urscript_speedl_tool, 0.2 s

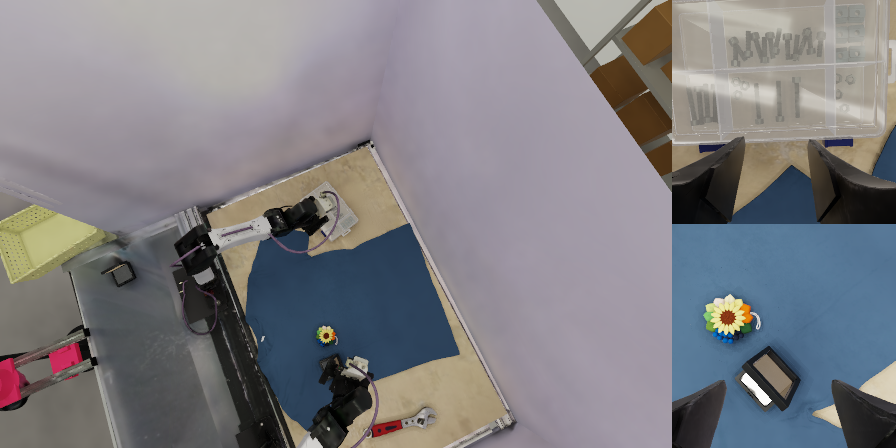R 26 1173 -190, 14 77 62, 94 9 -32, 89. L -77 1242 317, 52 77 37, 57 1 -82, 51. Camera 1313, 0 97 23, 100 0 0

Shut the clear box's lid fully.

speedl(in_tool([0.000, 0.000, 0.000, 0.00, 0.00, 0.00]), a=5) # right
rq_move(0) # right
speedl(in_tool([-0.082, -0.011, -0.040, 0.00, 0.00, 0.00]), a=5) # left
rq_move(110) # left
